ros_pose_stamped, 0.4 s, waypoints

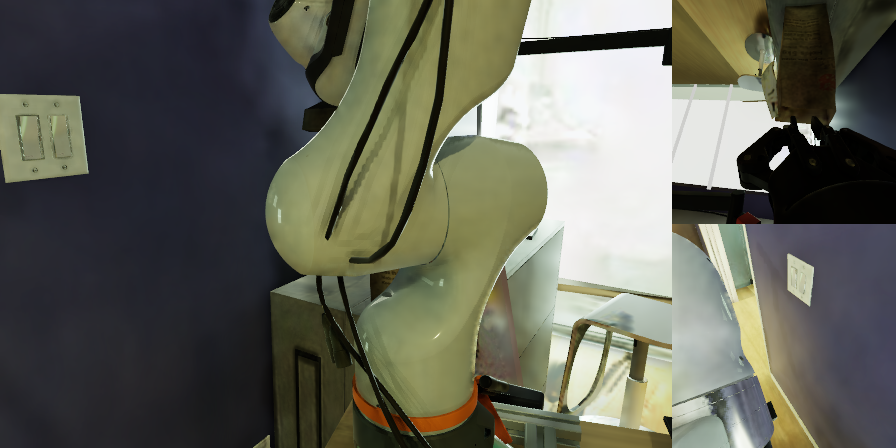R 162 -548 411, -29 -76 -58, 94 -33 -4, 30. Camera -85 423 460, 34 -91 -23, -94 -35 0
pose: {position: {x: 0.1616, y: -0.5478, z: 0.4109}, orientation: {x: 0.718, y: 0.523, z: -0.384, w: 0.250}}
gripper: {position: 0.0304}

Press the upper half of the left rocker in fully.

pose: {position: {x: 0.2687, y: -0.4692, z: 0.4113}, orientation: {x: 0.606, y: 0.709, z: -0.259, w: 0.250}}
gripper: {position: 0.0303}
